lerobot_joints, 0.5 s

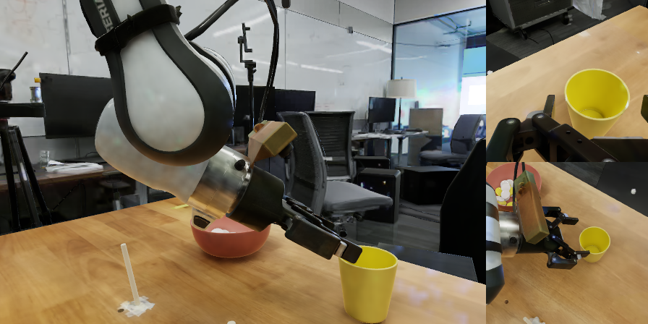R joints 3 29 -7 -126 -137 141 -16, 636 -112 104, 73 -48 -49, -56 -83 -2, 87. Camera 253 -354 280, 64 76 -14, 76 -65 -2
{"j1.pos": 3.4, "j2.pos": 28.9, "j3.pos": -6.9, "j4.pos": -126.1, "j5.pos": -137.2, "j6.pos": 140.6, "j7.pos": -15.7, "grip.pos": 99}

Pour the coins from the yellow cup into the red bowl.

{"j1.pos": 2.5, "j2.pos": 21.2, "j3.pos": -8.6, "j4.pos": -128.0, "j5.pos": -130.0, "j6.pos": 150.8, "j7.pos": -26.5, "grip.pos": 99}
